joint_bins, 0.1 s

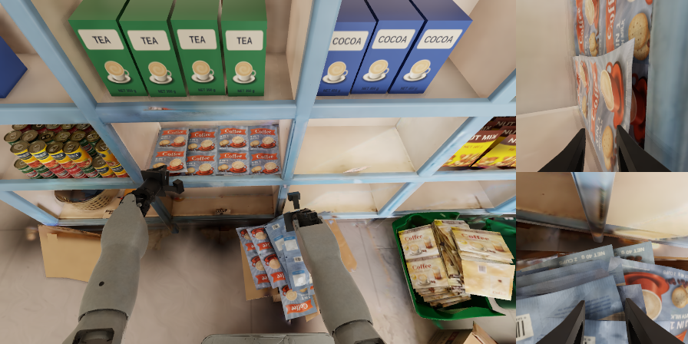R joints -4 6 6 65 9 -43 3, 563 -100 -108, 44 8 -89, 18 -98 0, 31. L joints 7 18 2 -64 -74 -19 5, 691 382 51, 91 -17 -38, -38 0 -92, 25. Torso joints -428. Base. Camera 159 58 833, 56 -2 -83, -1 -100 2

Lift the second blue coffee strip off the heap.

129 124 136 130 119 128 126 89 121 128 130 118 130 128 129 102 128 128 128 128
